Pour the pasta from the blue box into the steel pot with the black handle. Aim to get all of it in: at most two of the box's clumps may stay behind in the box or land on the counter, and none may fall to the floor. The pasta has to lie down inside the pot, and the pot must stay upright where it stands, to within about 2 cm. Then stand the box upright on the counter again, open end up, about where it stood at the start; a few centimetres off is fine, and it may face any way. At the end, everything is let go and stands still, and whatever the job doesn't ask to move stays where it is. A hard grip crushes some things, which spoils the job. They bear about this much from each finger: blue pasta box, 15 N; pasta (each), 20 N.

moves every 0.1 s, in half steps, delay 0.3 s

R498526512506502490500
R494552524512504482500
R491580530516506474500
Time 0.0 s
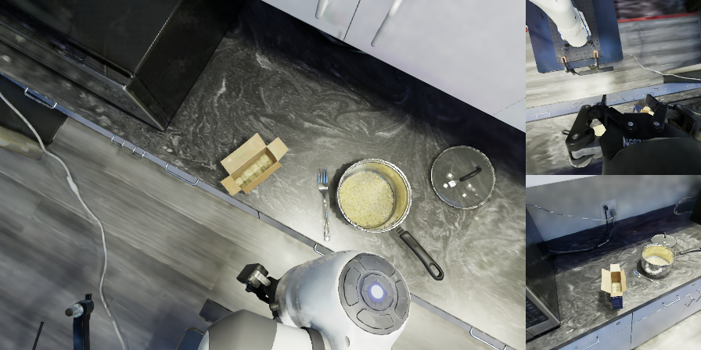C583 R507682222476596483422491562089e497608117

R490594526517508468500
R492594518517508466500
R496592514517508466500
R498590510519510466500
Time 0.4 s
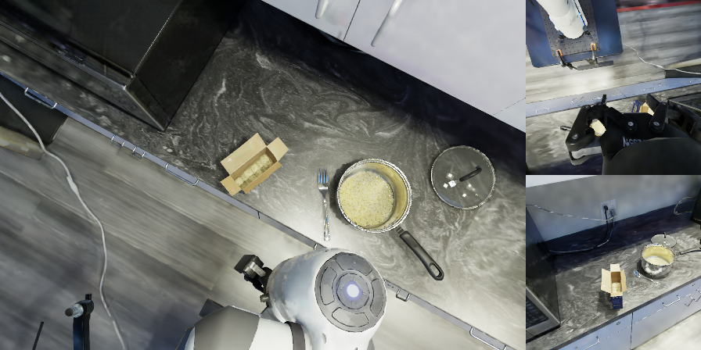C583 R506689227482598489422493562089e496608117

R500588508519510466500
R500588508519510466500
R500590508521510466500
R500588508521510468500
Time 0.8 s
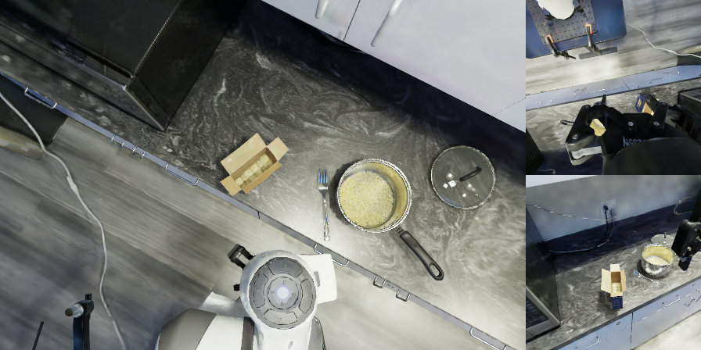C583 R504704231497600497424500565089e495608117

R500592512521510470500
R500594514521510470500
R500590516521510472500
R496592520521510472500
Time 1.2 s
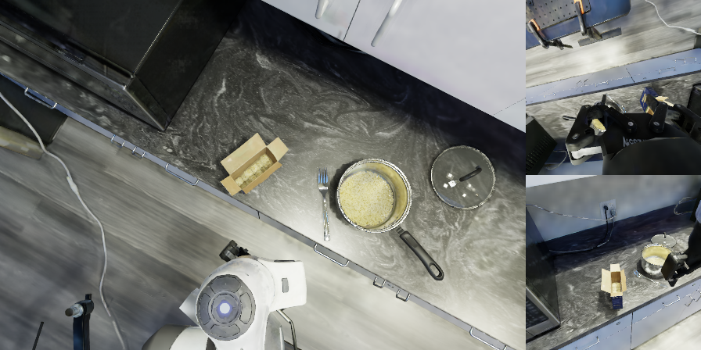C583 R503717233514599506427506568089e493608118

R494592524523510472500
R492584524522508476500
R485586530524508478500
R479586536526508478500
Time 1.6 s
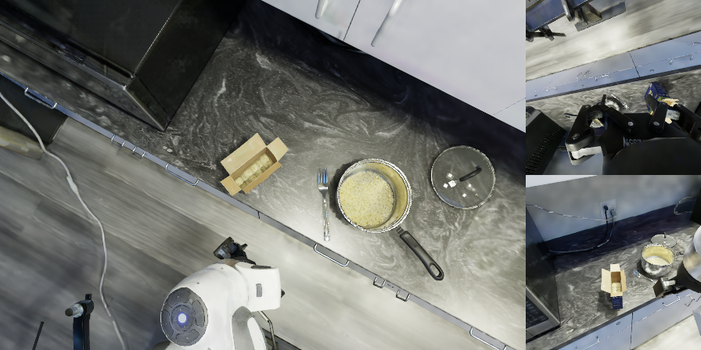C583 R503730236530594515431510572089e493608125

R479574536524508482500
R473572547524508482500
R471568559526510478500
R471554555524508480500
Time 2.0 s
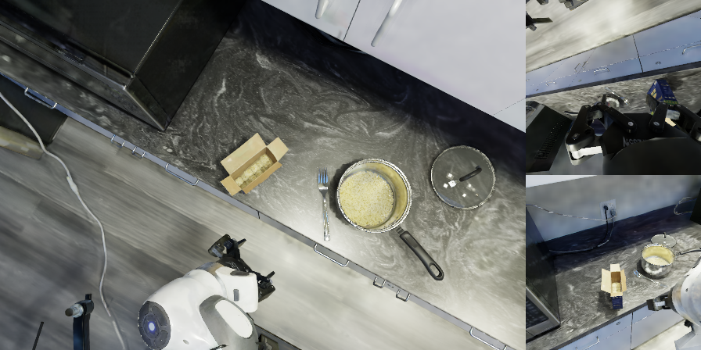C583 R501742238544586525434511575089e497610137

R459552565526508480500
R457550573528506477500
R463538567526506478500
R457536573526504478500
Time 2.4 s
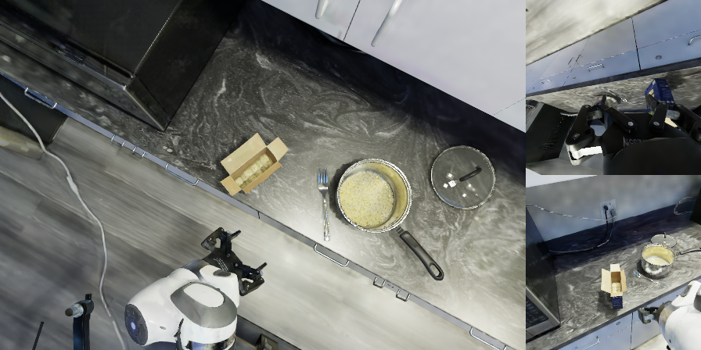C583 R498752244553578534438509578089e502615152

R454528581526504478500
R456522581526504478500
R454514583524504480500
R459508577520504482500
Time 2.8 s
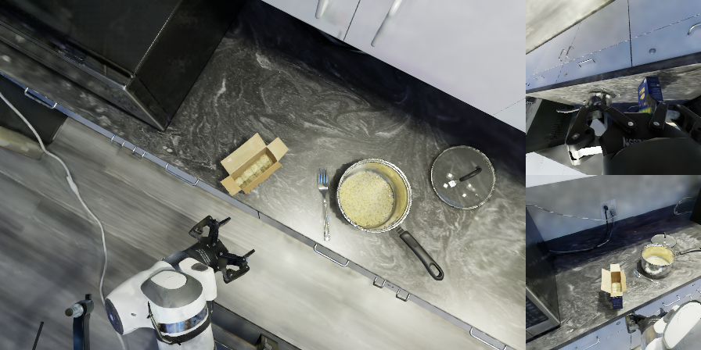C583 R492757252562566542440505580089e502623165

R463502571518504484500
R469500561516504486500
R475498552512502488500
R481498544510502490500
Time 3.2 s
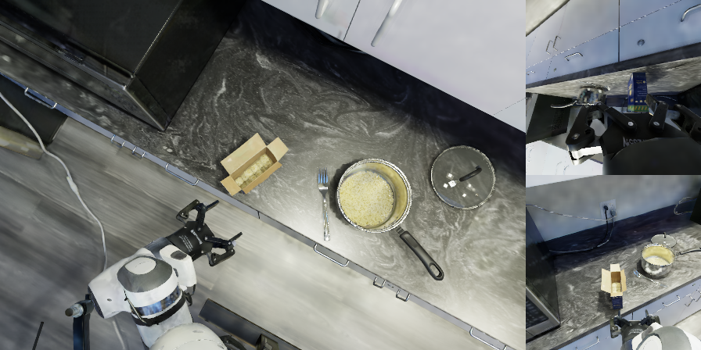C583 R485758262568555548441502581089e498632176

R485496536506500494500
R489494532506500496500
R491494528504500496500
R492492526504500494500
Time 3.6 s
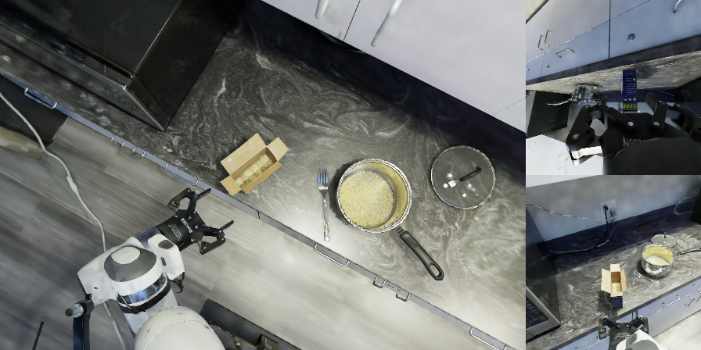C583 R481758269571550550442501581089e494637180

R492492524502500494500
R492494522502498494500
R494496516500498494500
R498496512500498494500
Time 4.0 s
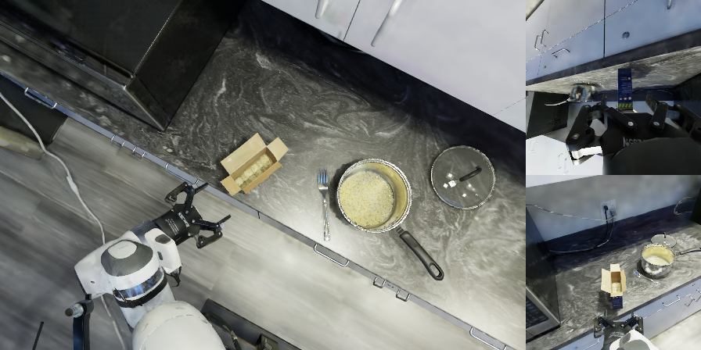C583 R479758272571549551442499582089e493639182

R502496510500498494500
R502494508498498494500
R502494508498498494500
R502494508498498494500
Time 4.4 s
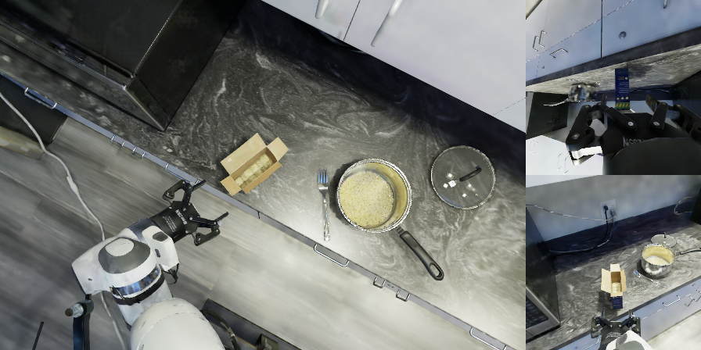C583 R478758273571549551443498582089e493640182

R502496506500498494500
R500498504
hold
hold
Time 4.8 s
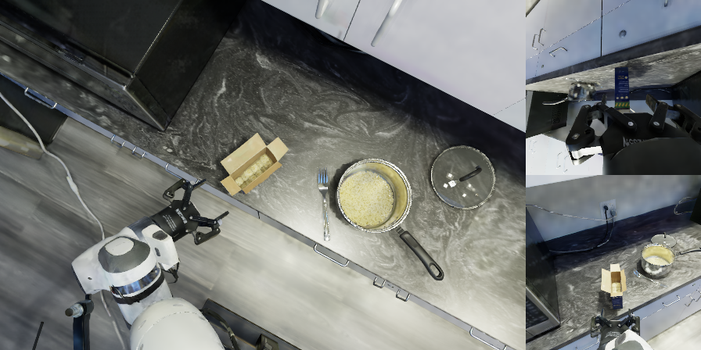C583 R478757274571548551442499582089e492640182

hold
hold
hold
hold
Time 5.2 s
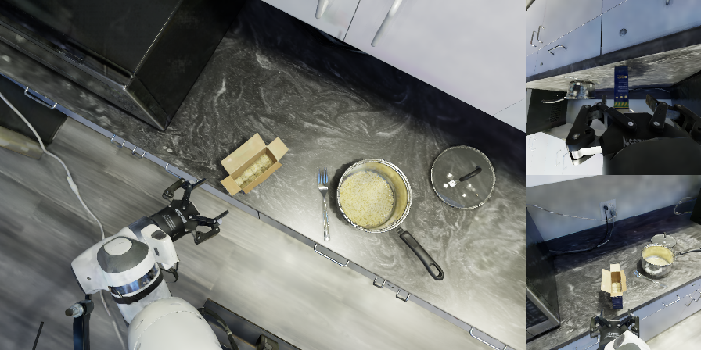C583 R478757274572547552442500581089e492641183

hold
R516514508
R532528517
R549542529
R553550535
R543548531498500506500
R535544529498500508500
R528536527500500508500
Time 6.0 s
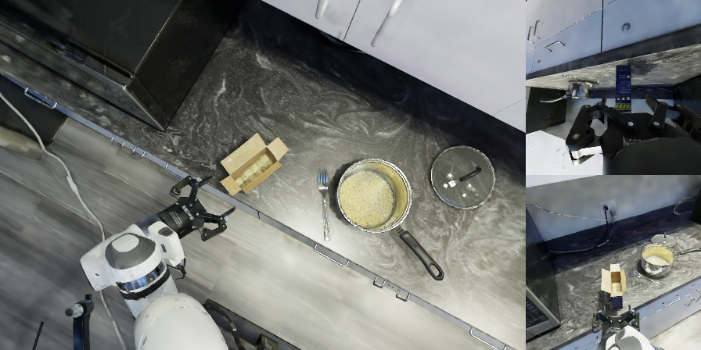C583 R483759277573544552442501581089e492642184

R522530524500500508500
R518528522500500508500
R514526518500500508500
R510522514498498508500
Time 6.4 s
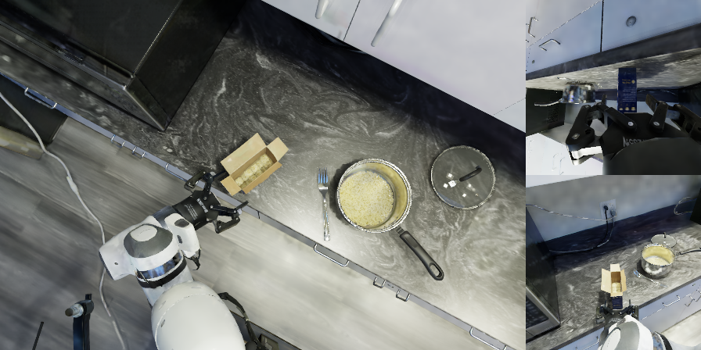C583 R490764281574544551442502582089e495646186

R508522512498498508500
R510520512498498508500
R510520512498498508500
R512520512498498506500
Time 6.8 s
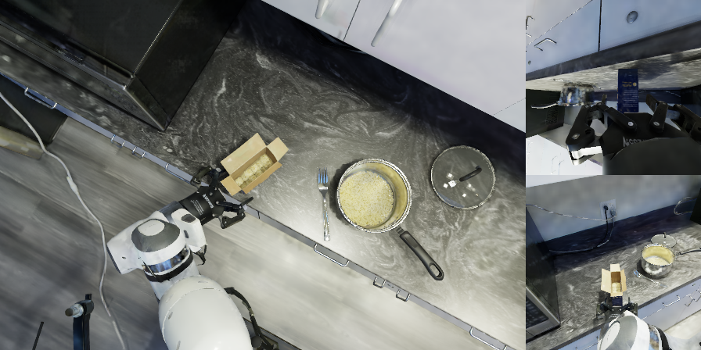C583 R493766283574544551442501582089e495648188

R508518508498498506500
R502516506498498506500
R498514504498498508500
R496512504498498508500
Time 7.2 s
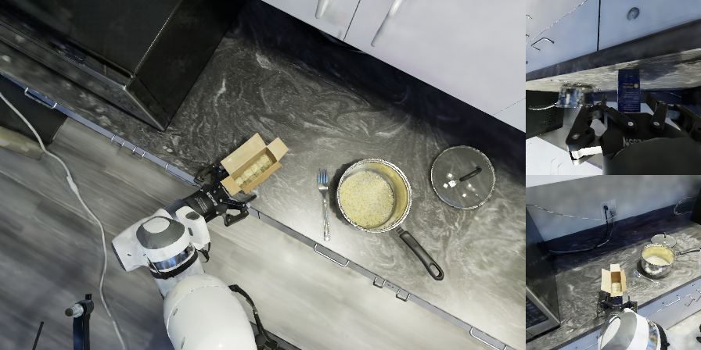C583 R495767284573544551442501582089e496649188

R496510502498498508500
R498510502498498508500
R500508500
R500504500
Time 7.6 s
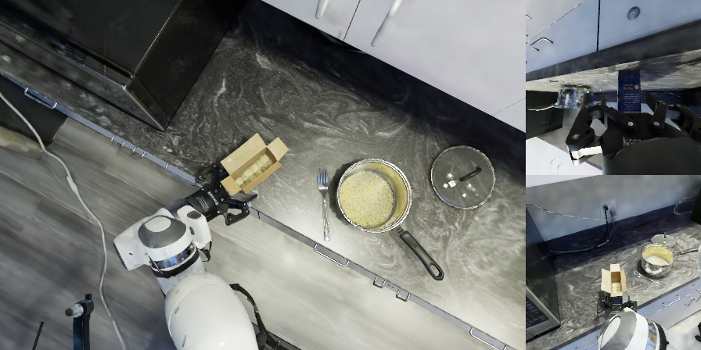C583 R495768285573545551442501582089e496649189

hold
hold
R496498498
R498498498
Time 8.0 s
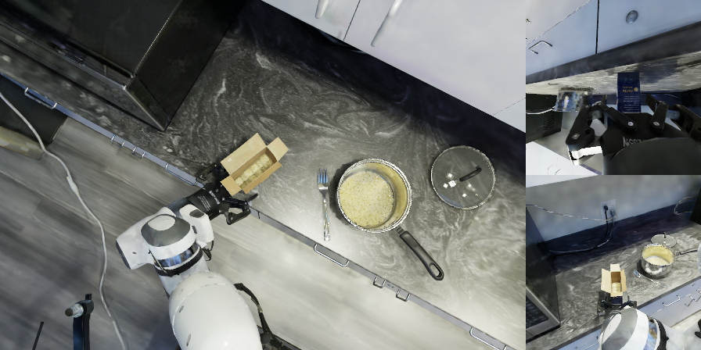C583 R495770285572547551442500581089e497649189

hold
hold
hold
hold
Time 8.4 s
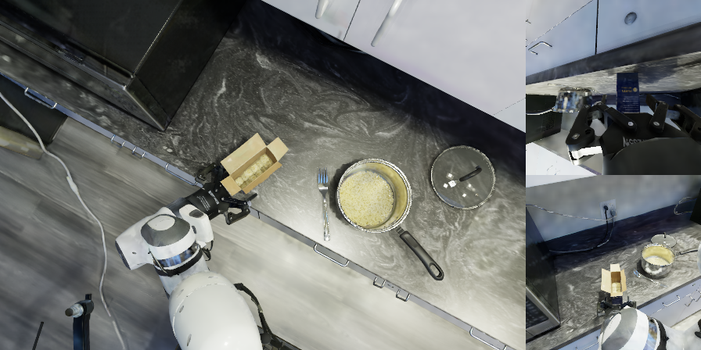C583 R495770285571548552441500581089e497649189

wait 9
R500498498500502498460
R500496498500502498460
R500496498500502498460
R500496498500502498467
R500498498500502498477
R500498500500500500486
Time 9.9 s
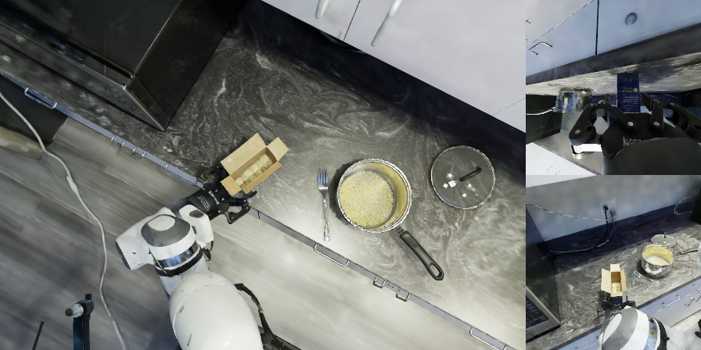C583 R495770285571548552441500581072e498649189

R500500500500500500495
hold
hold
hold
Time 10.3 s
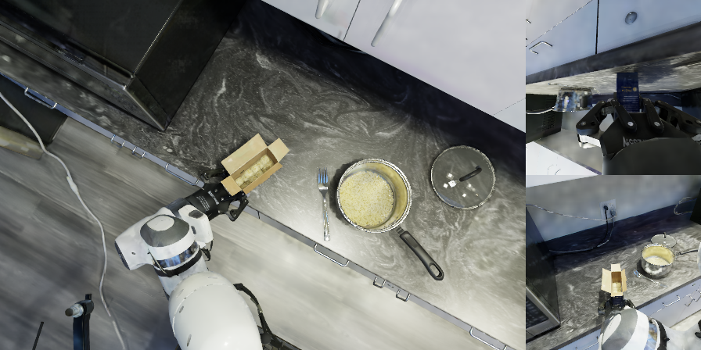C583 R495769285571547552442500581044e498649189

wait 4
R498480500498504502500
R496462500496506504500
R490446500490516514500
R482436502486522524500
R482434506483528532500
R486440510481528536500
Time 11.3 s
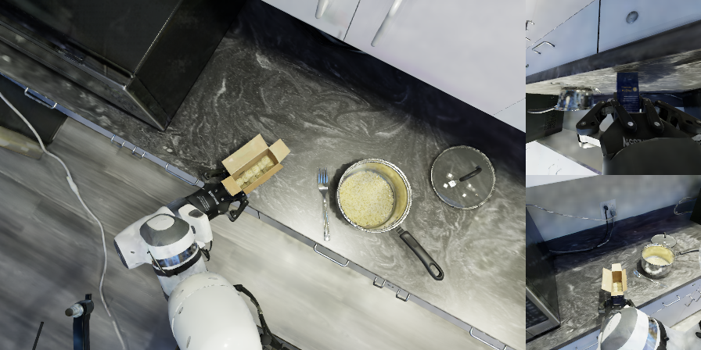C583 R495768284572548549443501582044e498648188

R498450512483528540500
R506458512483528542500
R516464510485530542500
R520466510487530544500
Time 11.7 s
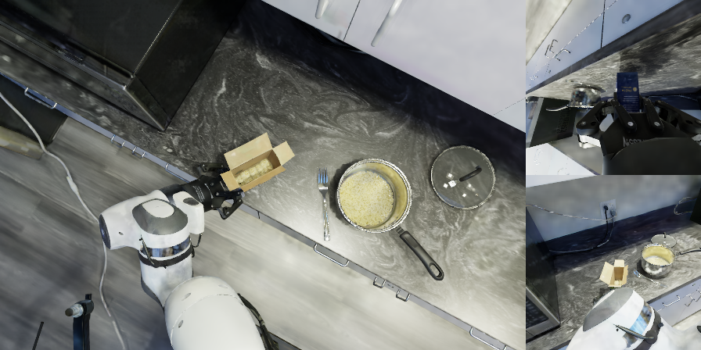C583 R493759283571561534456502590044e500643185

R526466510489528544500
R532464511489528544500
R540462511491528544500
R546460511493528546500
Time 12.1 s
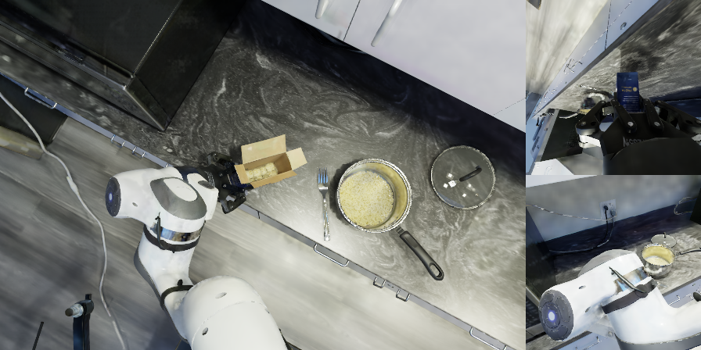C583 R496753283562576517471502596044e506640183

R550460511497528546500
R556460511497528546500
R540470511499520534500
R536472511501516530500
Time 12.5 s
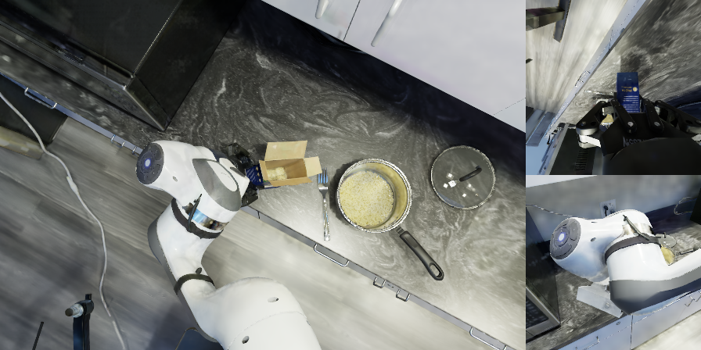C583 R503748282546588504485504599044e514638180

R528474511503516528500
R526474510504514526500
R526474510504514522500
R526476510504512520500
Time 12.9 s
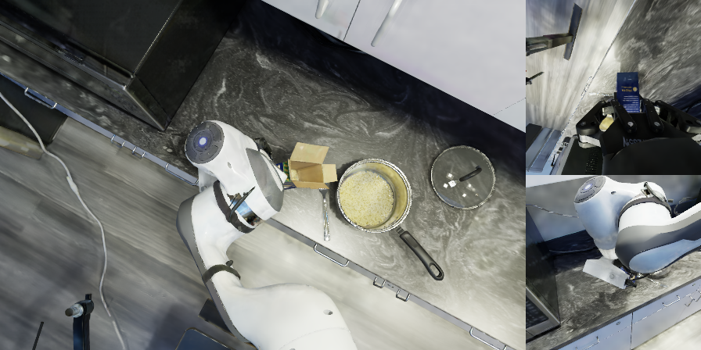C583 R510745282531595498495504600044e521637177

R520478510504510516500
R518478512504508516500
R518478512504508514500
R518478512504508514500
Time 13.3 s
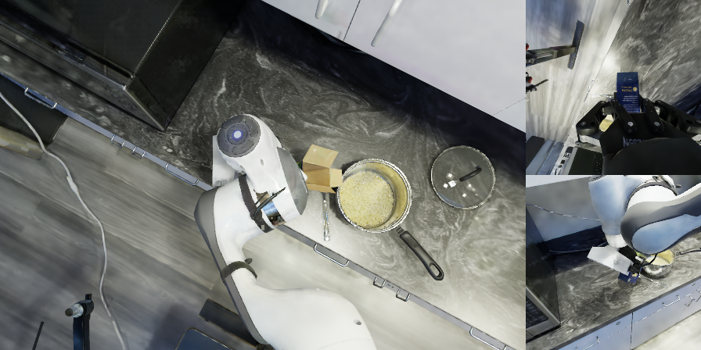C583 R514743282521598496501504600044e525636175

R520480512504508514500
R516482512504506512500
R510484512504504508500
R506486514504504506500
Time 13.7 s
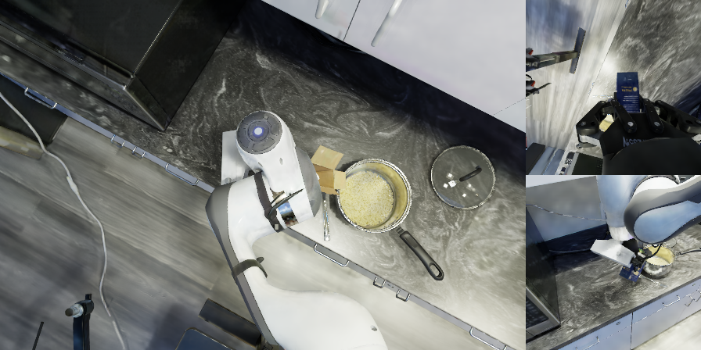C583 R517741281515599495504505600044e527636174

R502488514504502504500
R500488514504502504500
R502488514504502504500
R504490512504502504500
